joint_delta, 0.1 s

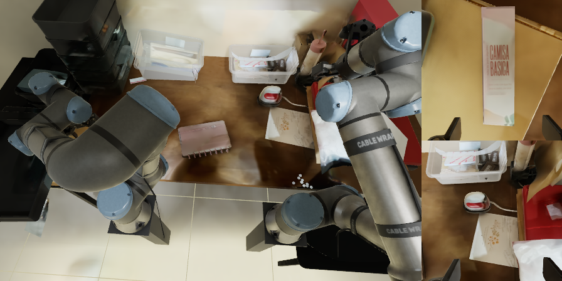R joints -73 -54 -111 -76 82 16, 379 -366 439, 49 0 -87, -1 -100 -1, 88. L joints -30 -75 -133 -61 89 36, 290 528 141, 2 0 -100, 40 -92 1, 88. Camera -190 -12 978, 50 2 -87, 6 -100 1

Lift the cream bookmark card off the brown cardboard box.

L523498422585502522471
